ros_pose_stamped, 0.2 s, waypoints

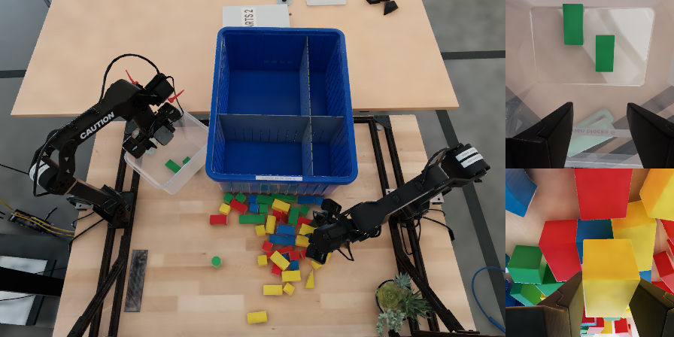R -62 -149 58, 20 46 -86, -92 39 0, 27. L 202 313 175, 4 -3 -100, -77 63 -5, 39. Camera -304 22 1037, 42 0 -91, -2 -100 -1
right_pose: {position: {x: -0.0624, y: -0.1487, z: 0.0577}, orientation: {x: -0.533, y: 0.805, z: 0.143, w: 0.217}}
right_gripper: {position: 0.0272}
left_pose: {position: {x: 0.2020, y: 0.3128, z: 0.1753}, orientation: {x: -0.428, y: 0.903, z: -0.021, w: 0.011}}
left_gripper: {position: 0.0390}

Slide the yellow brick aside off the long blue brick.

right_pose: {position: {x: -0.0630, y: -0.1514, z: 0.0557}, orientation: {x: -0.530, y: 0.807, z: 0.144, w: 0.216}}
right_gripper: {position: 0.0000}
left_pose: {position: {x: 0.2019, y: 0.3130, z: 0.1754}, orientation: {x: -0.429, y: 0.903, z: -0.022, w: 0.012}}
left_gripper: {position: 0.0386}
